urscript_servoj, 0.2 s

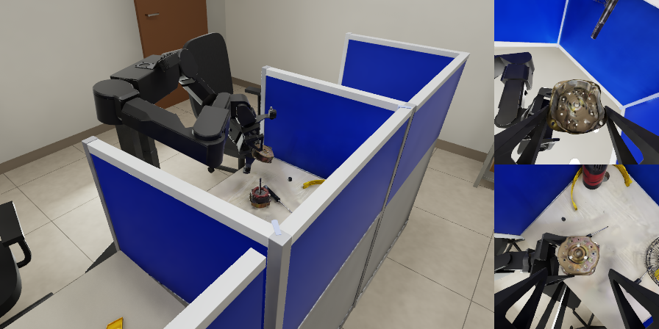R joints -82 11 89 -112 -84 -74 68, 407 43 265, 31 20 -93, 44 -90 -5, 95. L joints 17 -35 -48 92 -121 23 -26, 412 71 199, 58 -71 39, 80 43 -41, 83. Camera 732 -1009 912, -27 78 -56, 94 33 0
servoj([-1.4284, 0.1916, 1.5530, -1.9625, -1.4630, -1.3001, 1.1782]) # right
rq_move(13) # right
servoj([0.2953, -0.6169, -0.8306, 1.6140, -2.1103, 0.4100, -0.4598]) # left
rq_move(43) # left

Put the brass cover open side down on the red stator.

rq_move(11) # right
servoj([0.2953, -0.6176, -0.8306, 1.6149, -2.1110, 0.4101, -0.4603]) # left
rq_move(90) # left
